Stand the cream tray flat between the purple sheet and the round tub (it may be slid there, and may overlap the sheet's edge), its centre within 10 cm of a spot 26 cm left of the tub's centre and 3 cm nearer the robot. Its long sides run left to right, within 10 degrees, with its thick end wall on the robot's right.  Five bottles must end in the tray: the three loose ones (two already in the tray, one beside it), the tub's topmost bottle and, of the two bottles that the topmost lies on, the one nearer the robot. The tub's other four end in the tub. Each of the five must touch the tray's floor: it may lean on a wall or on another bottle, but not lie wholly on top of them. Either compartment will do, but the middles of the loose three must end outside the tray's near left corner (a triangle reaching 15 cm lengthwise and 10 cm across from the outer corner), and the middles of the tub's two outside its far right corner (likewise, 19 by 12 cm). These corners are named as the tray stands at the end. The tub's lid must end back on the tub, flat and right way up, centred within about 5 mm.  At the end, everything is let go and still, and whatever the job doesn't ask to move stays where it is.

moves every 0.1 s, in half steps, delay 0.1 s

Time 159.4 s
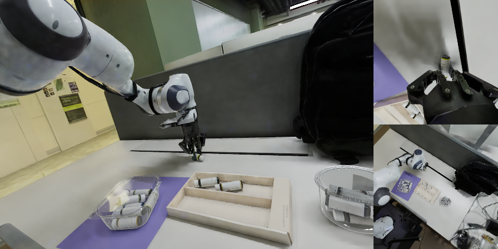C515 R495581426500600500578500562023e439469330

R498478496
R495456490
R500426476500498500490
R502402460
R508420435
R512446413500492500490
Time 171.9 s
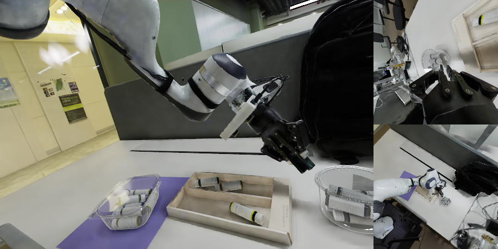C515 R557560339536575444458566562013e450447317

R527510506496492496500
R526510504496494496500
R522510504496496496500
R518508502
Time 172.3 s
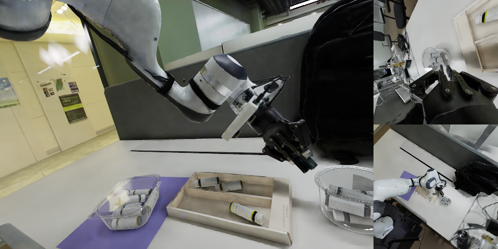C515 R559560339538574444458567561013e451448317

R510506503
R502502504
R498498504
R496496502
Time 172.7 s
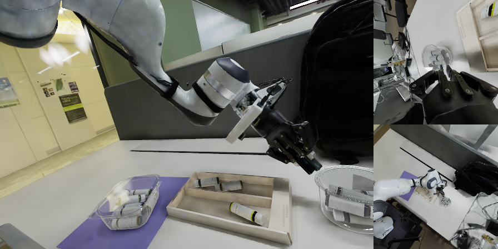C515 R561562339539573444458569559013e452451317

R494496499
R494496497
R494496497
R494496497
R494496497
R494496497
R494496497
R494496497
R494496497
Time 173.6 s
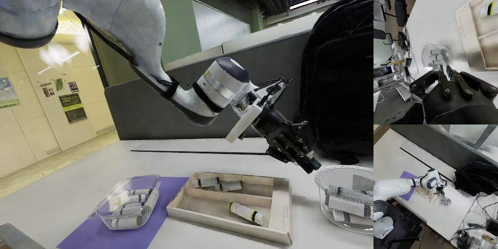C515 R561562340539573444458568560013e452451317

R496496496
R496498496
R496500496
R496500496
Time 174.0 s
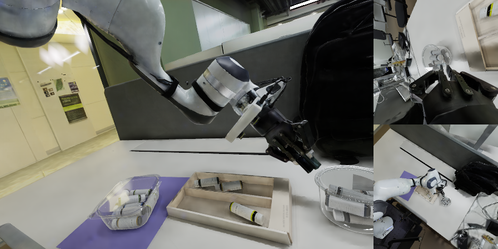C515 R561561340539573444458568560013e452450317

R498502498
hold
hold
hold
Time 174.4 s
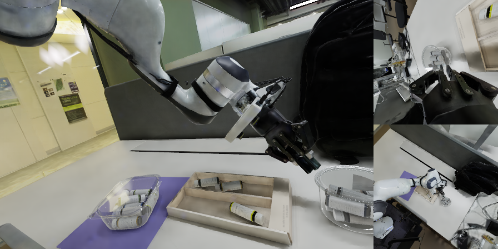C515 R561561339539573444458568560013e452450317

R500502496
R501504492
R501506488
R503506486
R505504491
R506504495
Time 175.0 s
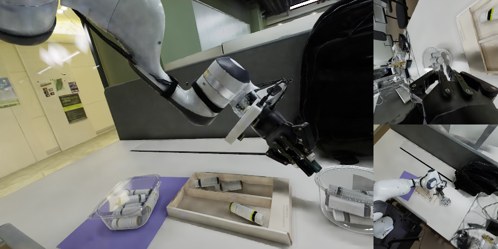C515 R560562337538573443458569559013e452450317

R508506501
R508508503
R509512505
R509514505
R509514505
R511514507
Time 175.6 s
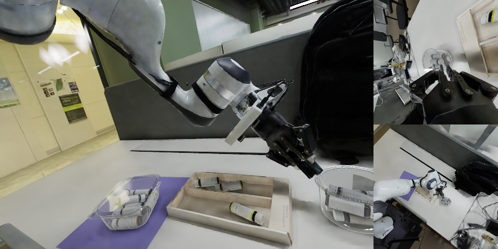C515 R560562336537573442458569559013e452449317

R511512507
R511512507
R511512507
R511512507
R511512505
R509510505
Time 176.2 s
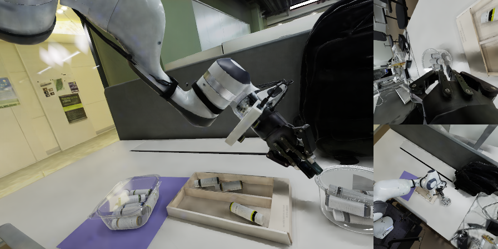C515 R560563336538573443458568560013e452449317

R506510503
R506510501
R504510502
R504510502
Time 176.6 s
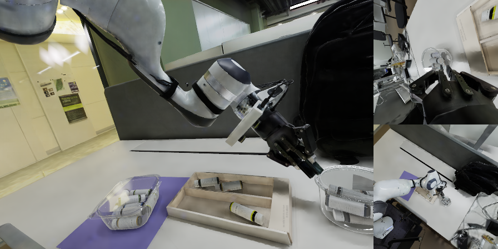C515 R560563337538573444458568560013e452449317

R502504504
R502500504
R502500504
R502500504
R502500504500498500494
R502500504500498500494
R502500502
R502504502
R502506500
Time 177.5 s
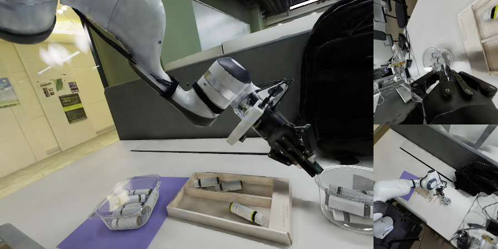C515 R561562337539573443458569560007e452449317

R504508500
R504508500
R504508500
R504508500
R504508500
R504508500
R504508500
R504508500
R504508500
R504508500500498500493
R504508500500498500493
R504508500500498500493
R502508500
R502508500
R502508500
R502508500
R502508500
R502508500
R502508500
R502508500
R502508500
R502508500
R502508500
R502508500
R502508500
R502508500
R500506500
R498502502
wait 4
R496498504500498500514
